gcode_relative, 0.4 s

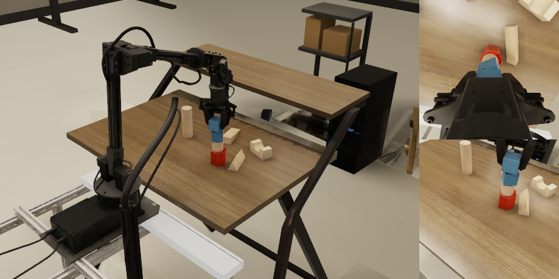R 302 -18 119, 1 0 -100, 27 -96 0, 30. Camera -511 -773 680, 63 61 -48, 69 -72 0

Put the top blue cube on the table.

G91 G1 X-27.1 Y33.4 Z7.5 A0.2 B0.6 C6.5 S0.0
